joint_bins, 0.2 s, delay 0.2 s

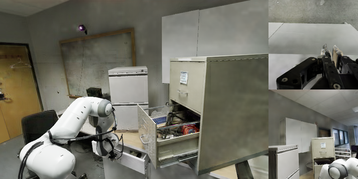R joints 8 55 4 -112 -71 175 78, 532 187 -99, 20 0 -98, -5 100 -1, 14. Camera -173 -562 784, 81 54 -23, 55 -84 -5

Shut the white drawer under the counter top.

141 137 112 144 120 138 147 38
